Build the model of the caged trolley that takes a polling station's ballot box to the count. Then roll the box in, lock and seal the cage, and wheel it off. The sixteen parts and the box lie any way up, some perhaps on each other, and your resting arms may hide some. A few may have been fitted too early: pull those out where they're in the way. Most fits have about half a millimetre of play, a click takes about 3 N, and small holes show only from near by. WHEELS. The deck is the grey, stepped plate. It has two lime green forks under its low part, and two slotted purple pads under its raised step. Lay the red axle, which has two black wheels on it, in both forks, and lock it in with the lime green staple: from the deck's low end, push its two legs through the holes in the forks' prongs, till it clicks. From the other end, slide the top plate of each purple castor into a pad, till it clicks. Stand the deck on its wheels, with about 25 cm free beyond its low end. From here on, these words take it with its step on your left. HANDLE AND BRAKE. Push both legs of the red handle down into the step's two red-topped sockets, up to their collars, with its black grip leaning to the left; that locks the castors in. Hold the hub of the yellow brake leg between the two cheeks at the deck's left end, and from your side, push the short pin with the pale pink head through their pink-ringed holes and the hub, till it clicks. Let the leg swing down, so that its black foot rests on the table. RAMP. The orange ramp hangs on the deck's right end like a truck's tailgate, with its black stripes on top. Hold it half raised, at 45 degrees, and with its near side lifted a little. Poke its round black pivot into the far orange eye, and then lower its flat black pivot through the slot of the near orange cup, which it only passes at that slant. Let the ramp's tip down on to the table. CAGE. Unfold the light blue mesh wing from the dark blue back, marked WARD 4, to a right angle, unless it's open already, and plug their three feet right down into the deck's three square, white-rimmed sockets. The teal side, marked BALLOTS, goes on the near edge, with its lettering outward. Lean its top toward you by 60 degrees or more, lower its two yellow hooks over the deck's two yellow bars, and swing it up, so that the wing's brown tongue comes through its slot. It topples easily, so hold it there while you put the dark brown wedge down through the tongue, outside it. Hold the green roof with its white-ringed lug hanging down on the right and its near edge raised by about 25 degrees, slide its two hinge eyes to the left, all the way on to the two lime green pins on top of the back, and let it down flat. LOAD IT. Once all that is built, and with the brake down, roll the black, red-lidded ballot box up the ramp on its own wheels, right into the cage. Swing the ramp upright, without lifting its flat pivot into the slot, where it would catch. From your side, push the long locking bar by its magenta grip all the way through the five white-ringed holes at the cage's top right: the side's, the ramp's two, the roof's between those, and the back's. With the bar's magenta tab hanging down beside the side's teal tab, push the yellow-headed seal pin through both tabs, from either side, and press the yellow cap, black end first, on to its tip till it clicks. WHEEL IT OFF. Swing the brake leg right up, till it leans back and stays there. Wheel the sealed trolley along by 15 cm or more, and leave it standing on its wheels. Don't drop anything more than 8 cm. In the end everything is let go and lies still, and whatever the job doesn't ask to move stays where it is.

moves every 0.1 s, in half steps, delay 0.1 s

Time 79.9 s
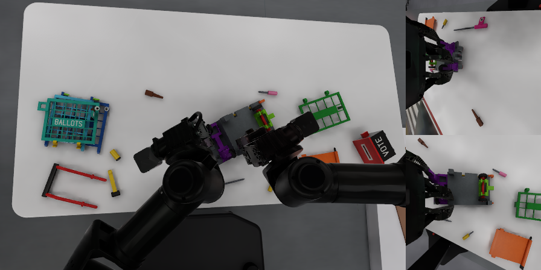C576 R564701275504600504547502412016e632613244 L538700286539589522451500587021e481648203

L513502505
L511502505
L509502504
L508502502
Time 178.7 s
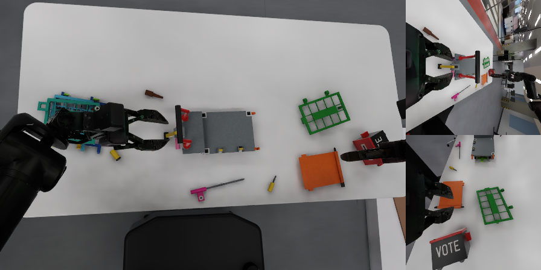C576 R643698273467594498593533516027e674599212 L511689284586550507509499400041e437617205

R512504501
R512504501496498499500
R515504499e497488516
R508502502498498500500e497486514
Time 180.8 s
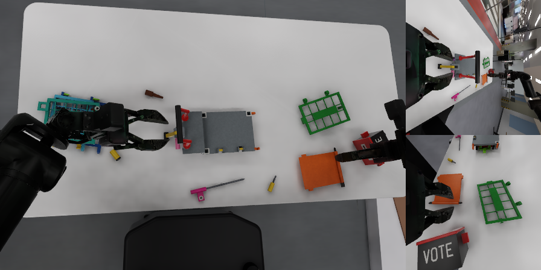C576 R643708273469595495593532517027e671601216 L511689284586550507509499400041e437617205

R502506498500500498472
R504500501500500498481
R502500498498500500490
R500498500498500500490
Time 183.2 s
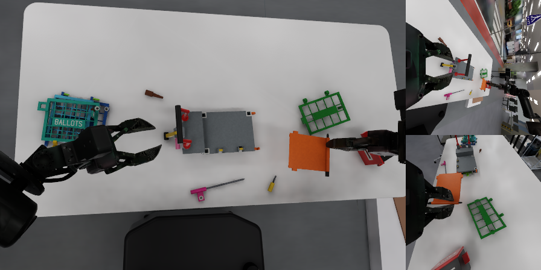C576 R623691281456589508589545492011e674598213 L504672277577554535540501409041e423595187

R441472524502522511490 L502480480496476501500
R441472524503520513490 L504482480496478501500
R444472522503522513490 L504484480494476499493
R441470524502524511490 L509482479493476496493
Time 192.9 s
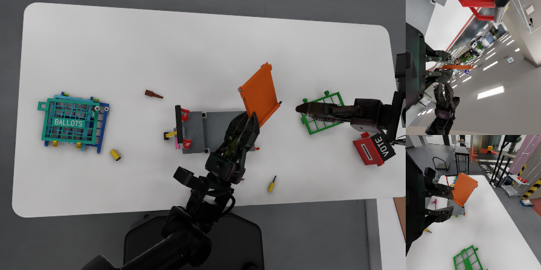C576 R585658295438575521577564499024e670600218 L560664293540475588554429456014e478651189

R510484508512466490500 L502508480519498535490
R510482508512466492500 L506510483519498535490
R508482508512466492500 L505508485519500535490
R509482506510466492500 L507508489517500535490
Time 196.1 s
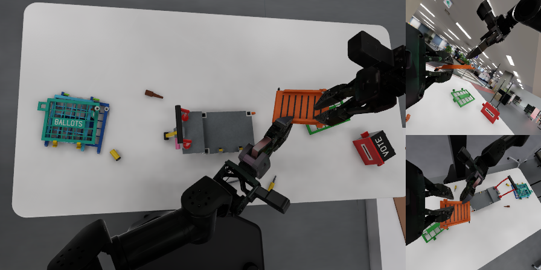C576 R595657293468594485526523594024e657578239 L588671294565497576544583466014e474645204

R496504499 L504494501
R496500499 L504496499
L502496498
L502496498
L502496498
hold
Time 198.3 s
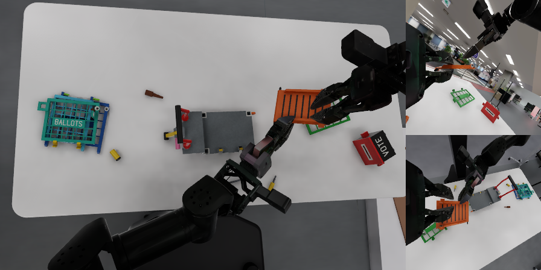C576 R594658294469594485525524594024e656578240 L589670294565497576543584466014e474645205

R492522488506500501500
R490526488
R492522488502500500500
R493518492
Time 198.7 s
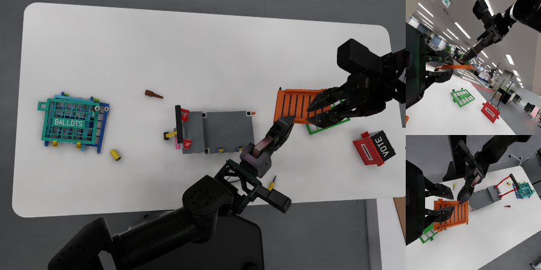C576 R593662293469594488525520595024e657580239 L589670294565497576543584466014e474645205

R493516494
R493516494
R493516496
R493512496
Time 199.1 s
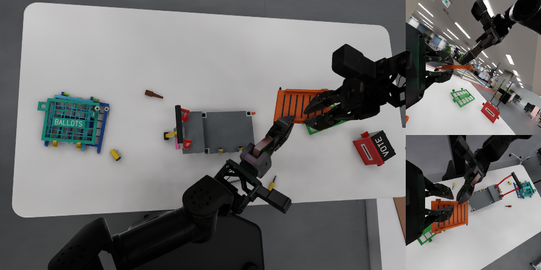C576 R592665292469594489526520595024e657582239 L589670294565497576543584466014e474645205

R493512496
R490514498
R492510498
R494504499500500500476
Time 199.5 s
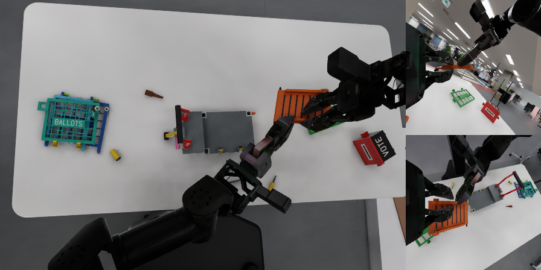C576 R591667292469594488525520595024e657583239 L589670294565497576543584466014e474645205

R496502499500500500476
R497502497500500500484
R496502499500500500494
R496502499500500500494
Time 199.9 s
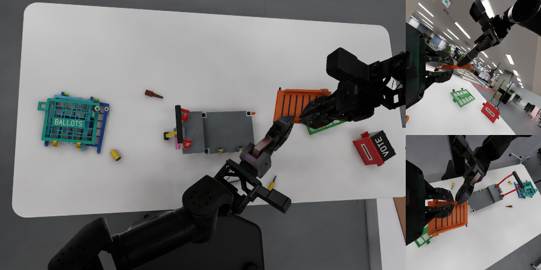C576 R591667292469594489526520595007e657583239 L589670294565497576543584466014e474645205

R498502500500498500494
hold
hold
hold
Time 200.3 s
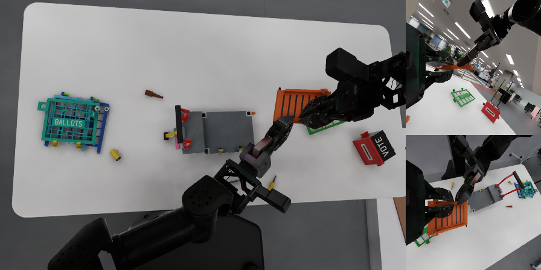C576 R591667292469594488525520595007e657583239 L588671294565497576543584466014e474645205

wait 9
L502498500500500500514
L502498500500500500513
L502498500500500500511
L491510504500498502505
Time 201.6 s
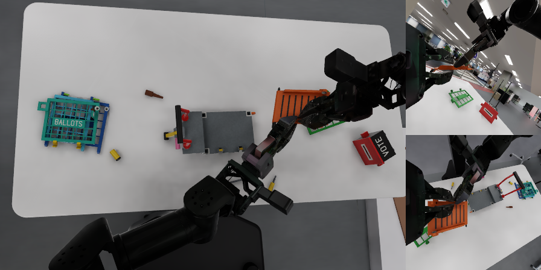C576 R591667292469594488525520595007e656583239 L590669293566496575543584466024e474645205

L491510504
L493508503
L498506502
L491506494
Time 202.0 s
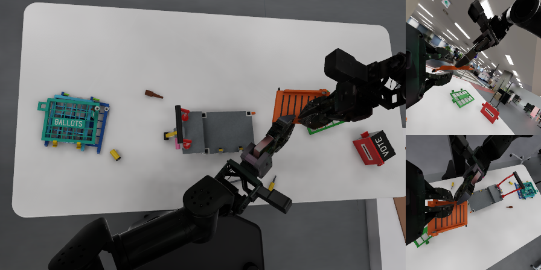C576 R591667292469594488525520595007e656583239 L589670294565496576543584467026e474645205

L487504485
L478504470
L472504461
L475504464
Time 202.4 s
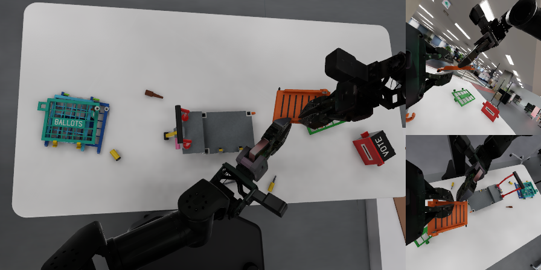C576 R591667292469594488525520595007e656583239 L585670291565496576543584467026e471645203

L482504471
R497508493501496496494 L478496479496500499500
R495514487501490494494 L469492483494498499500
R490526479501482488494 L453480483492496498500
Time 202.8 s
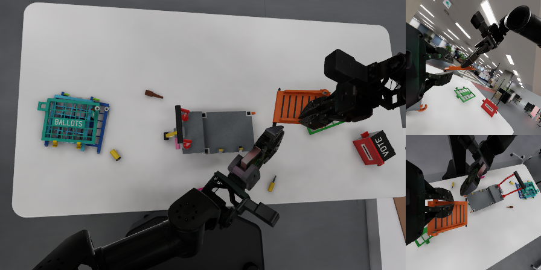C576 R591668291471595488523519595007e656583240 L579669286565498576543583466026e463643198

R487530475499478485494 L441474479488494497500
R485528474499480487494 L447476482490496498500
R489528475501482488494 L447474480490496498500
R489530475501478486494 L439474480488494497500
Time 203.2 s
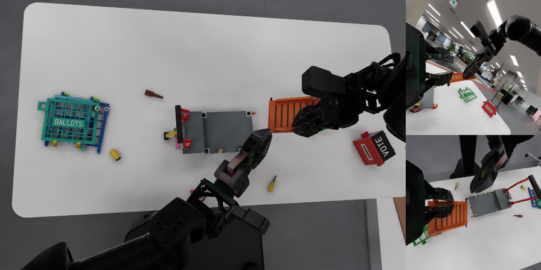C576 R589674286482597485512518598007e652583243 L568665283562503578545580461026e454639193

R488532473501476486494 L437472478488494497500
R487536468500474484494 L442482475482496496500e454470457
R485540464500472482494 L444490473477496493500e454468457
R487532468500478484494 L463514473472496488500
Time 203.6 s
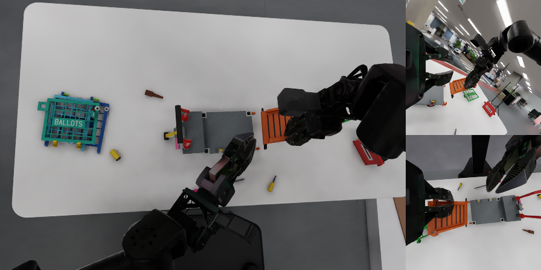C576 R587680281494598483499517599007e647584246 L557662279560510579548575454026e445634188

R493524478501484488494 L485532476468500487500
R497510493501492494494 L501546476466502486500
R498504498 L505548479466500486500
L507554477464500486500
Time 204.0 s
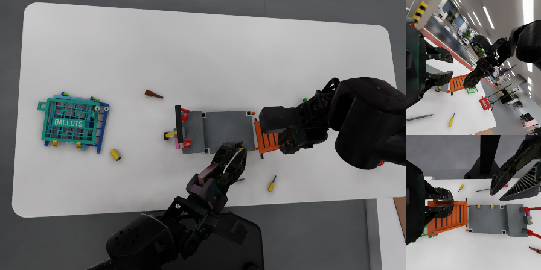C576 R586684277502599483491517598007e642584248 L555671273561525575555554437026e442632183

L507552477467500484500
L507552479467500484500
L507556479465500484500
L506552481467500484500
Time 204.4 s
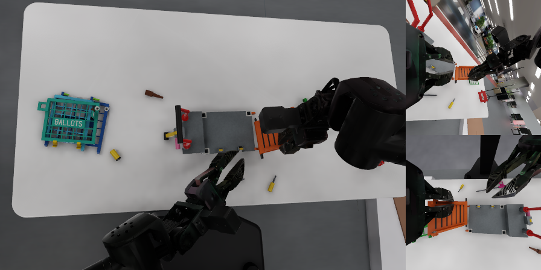C576 R586684277502599483491517598007e642584248 L556680269565535568559533426026e443633182

L507554479466500486500
L507552479466500486500
L506546483470500487500
L502534490479500491500e513512489
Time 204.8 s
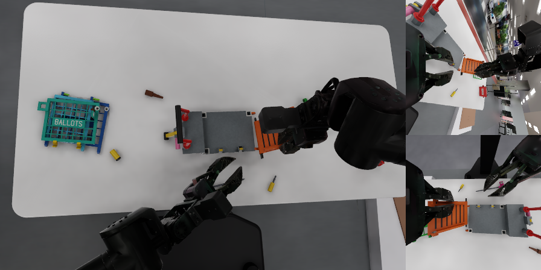C576 R585684277502599483491517598007e642584249 L558691264569543558561508421026e445634181

L502526492483500492500e513512489
L502524490483498492500
L502522492487500495500
L504518493489500495500
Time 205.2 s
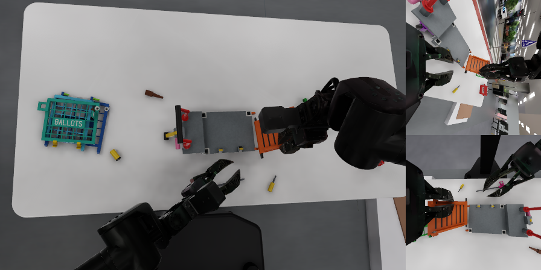C576 R586684277502599483491517598007e642584249 L558697262572547551560494421026e446636180

L503514497491500496500
L502508498
L502508498495500497500
L503510497493500496500
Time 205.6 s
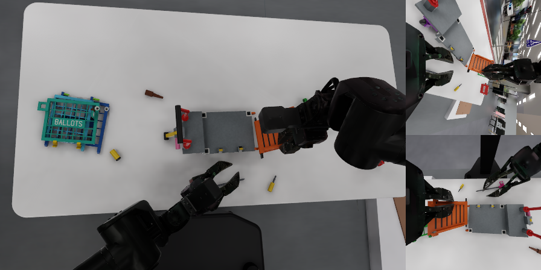C576 R586684277502599483491517598007e642584249 L558699261573548548560488421026e447637180

L503510497493500496500
L502506500
hold
hold
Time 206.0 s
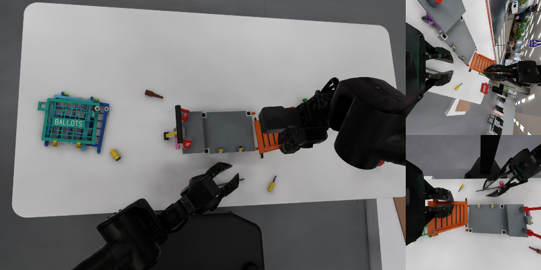C576 R586684277502599483491517598007e642584249 L559701260574548547560484421026e448637180

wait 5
R499502504
R496506507
R494508507
R493508505
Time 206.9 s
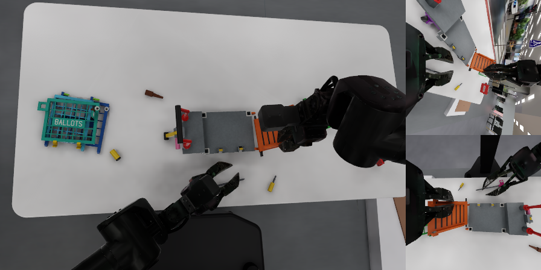C576 R585684279502599484491516598007e641584249 L559701261574548547560484421026e448637180

R496508501
R498506502
R499504504
R498504508
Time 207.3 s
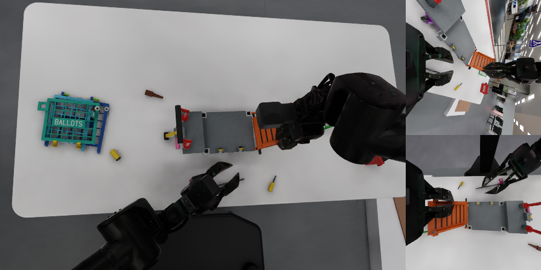C576 R584685280502599484491516598007e640585250 L559701261574548547560484421026e448637180

R500504510
R500504510
R500504508
R499502506
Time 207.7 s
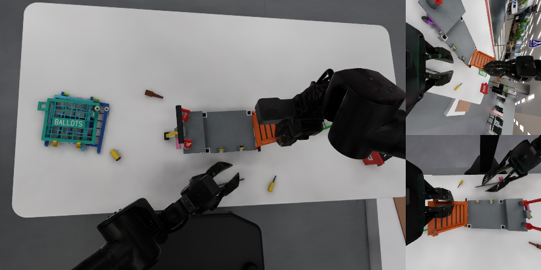C576 R584686283502599484491516598007e639585250 L559701261574548547560484421026e448637180

R500504500502500500494
R499504496
R500506492506500501494
R500508492508500502494
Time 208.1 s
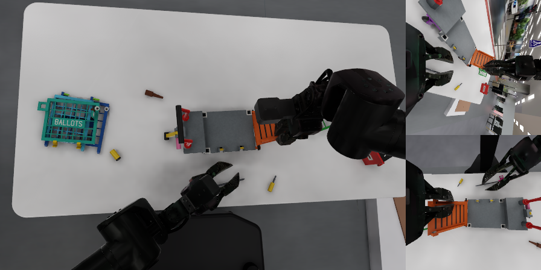C576 R584686283502599487491514599007e639585250 L559701261574548547560484421026e448637180

R500508490510500502494
R498508489510500502494
R498510489510500502494
R498510489508500502494
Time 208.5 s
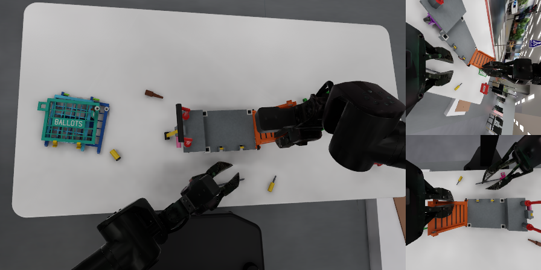C576 R585688282501600494491507599007e642587248 L559701261574548547560484421026e448637180

R498508489508500502494
R498508489508500502494
R498506489506500501494
R500506492503500503494
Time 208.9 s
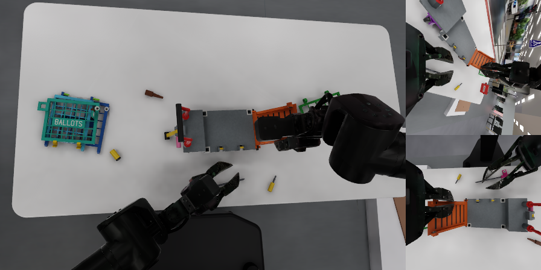C576 R585690281501600500491500600007e644589247 L559701261574548547560484421026e448637180

R499502496
R499502496
R497500495
R497500495
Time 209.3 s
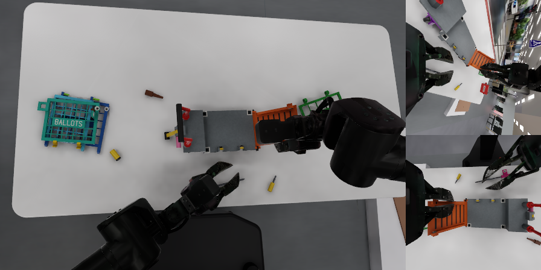C576 R584690281500600501491499600007e644590246 L559701261574548547560484421026e448637180

R500500498
hold
hold
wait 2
R502502500499500506494 L484494500498496502500
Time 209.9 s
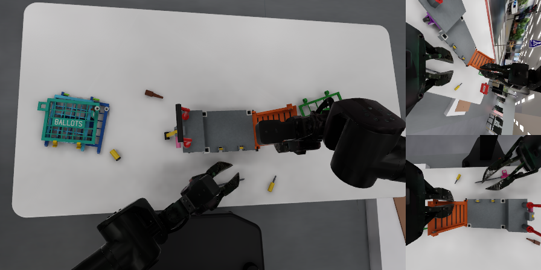C576 R584690281500600501491499600007e646590245 L559701261574548547560484421026e447636180

R504504501500500510494 L469488501495492503500
R510508502498500518494 L446484502495490505500
R510510502497500524494 L434482500494488507500
R514508503498502520494 L436484500494488507500
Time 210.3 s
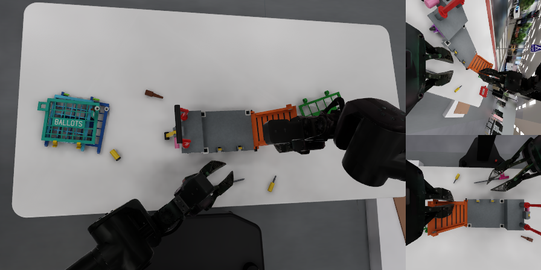C576 R585691281487599500490499600007e652591241 L550697262569552550566483427026e442632179

R514508503498502520494 L440482501492488507500
R510510502499500524494 L432482503492488508500
R516512503499502524494 L427480506494488509500
R512514503497502524494 L427484506494486509500
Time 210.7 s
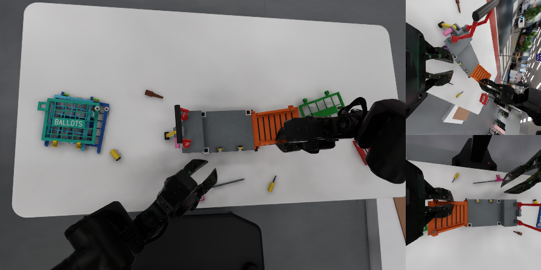C576 R587692281474596499490499600007e660592234 L539694263563557553572482433026e436625177

R510514502497502524494 L429486507492486508500
R512512503497502524494 L429486507492486508500
R512514503497502524494 L428486513492486508500
R512514503499500524494 L428490513492484508500e479460493
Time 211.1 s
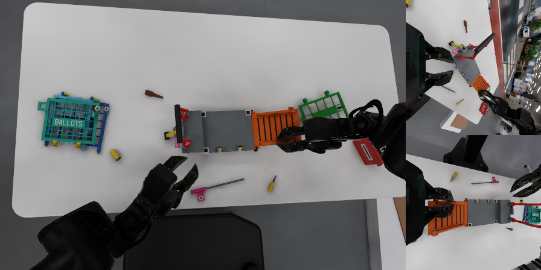C576 R588695281457590497491499600007e666594228 L524690265555563556579482442026e430616177

R512514503499500524494 L427490514492484510500e480462496
R510516502497502524494 L427494514492486510500
R508516502497502524494 L426492520493486511500
R508516502497502524494 L426496518492484510500
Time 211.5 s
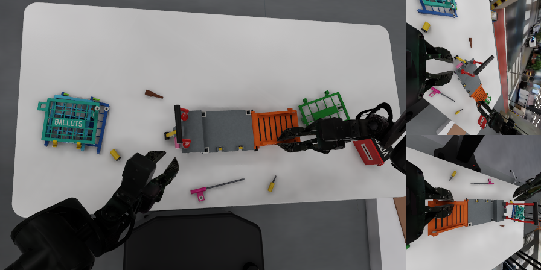C576 R590698281440580495491499600007e667598224 L508688269543570557587484453026e426607177

R508516502496502526494 L426500520490484510500
R504518501496500526494 L425502524492484510500
R504518501497500524494 L426498531493484511500
R502516502499502522494 L428502529492484508500
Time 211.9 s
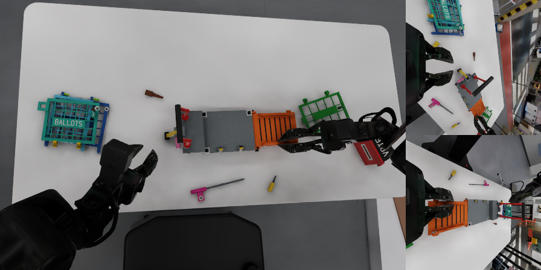C576 R591700281427568494491500600007e665605223 L494688273532576556593487465026e424602179

R502516502499502522494 L427502533492482508500
R500516502497500522494 L427504535492482510500
R500514502498500516494 L432506538492484510500
R500510502500500510494 L434508541492482510500
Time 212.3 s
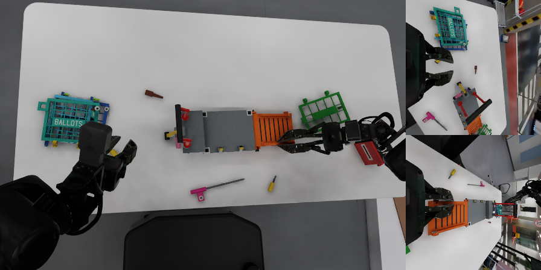C576 R591703281418556493491499600007e660612223 L480690279520582554597491477026e424603181

R500506502498500508494 L436508541494482509500
R497504503 L464504525497490503500
R498502502500500502516 L469508520495492503500
R498500502500500502516 L467514519493490505500
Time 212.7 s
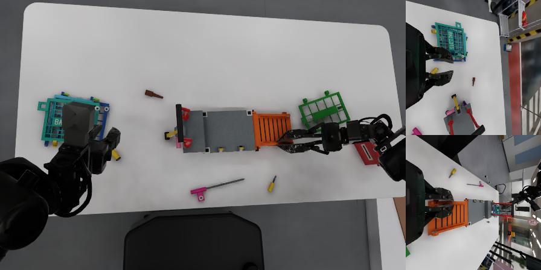C576 R591703282416553493491500600008e657616224 L471691285512584552599494486026e426607184

R498502500500500502514 L466510523494490507500
R498504500500500500506 L473508519497492505500
R500502500 L478508516497494503500
L484508507
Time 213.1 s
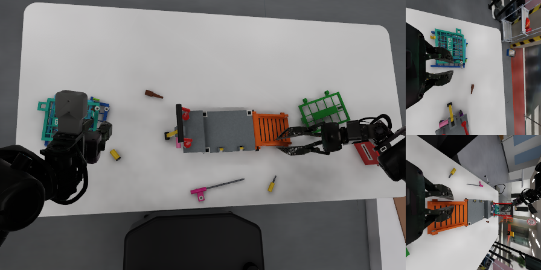C576 R591703282416553493491500600022e657616224 L465693289506586550600497493026e428610187

L488504506498498502500
L488506506498496502500
L488506508
L488508506497496503500
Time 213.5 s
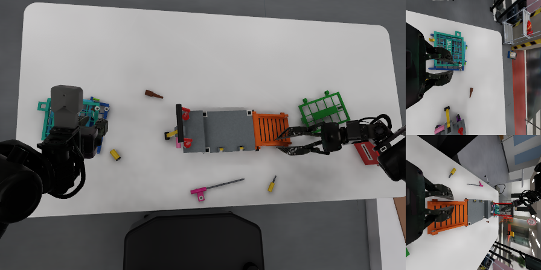C576 R591704282416553493491500600022e657616224 L463693291505587550600498495026e429612189

L488508506e510516508
L493506505
L493502503
L497504497
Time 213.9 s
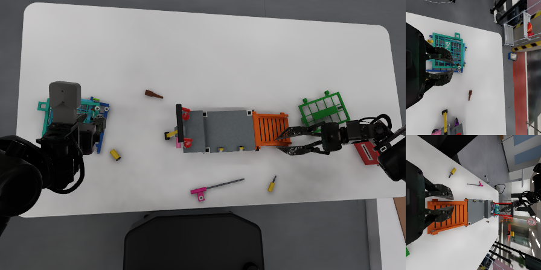C576 R591703282415553493491500600022e657616224 L461694292503587549600499496026e430614190

L499502496
L498502498
L498502498
L500502498
L500502498
hold
R508494500 L500506502
R516488500 L499512504
R528482504 L500518508
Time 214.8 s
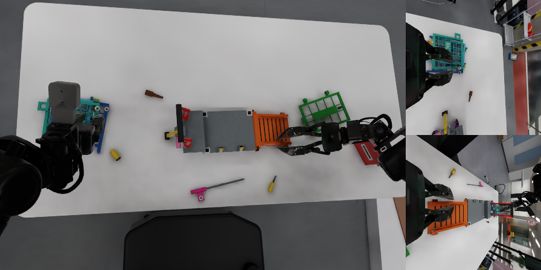C576 R592703281416553492491500600022e658616224 L461695292502587549600499496026e430614190

R529480507 L499520512
R527480508 L501518513
R517488506 L503508507
R513490505 L503508507
